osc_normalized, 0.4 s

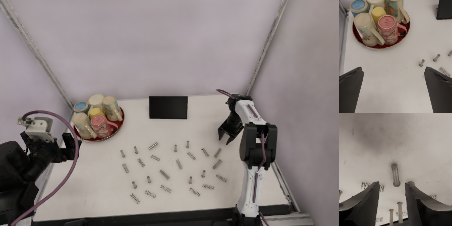R 387 -334 65, -2 1 -100, -71 -70 1, 38. L 248 310 344, 96 -7 -29, -9 -100 -4, 87. Camera -105 -46 859, 66 -1 -75, -5 -100 -3

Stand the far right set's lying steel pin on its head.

[0.018, -0.012, -0.043, 0.021, 0.020, -0.002, 0.13, 0.000, 0.000, 0.000, 0.000, 0.000, 0.000, -1.00]
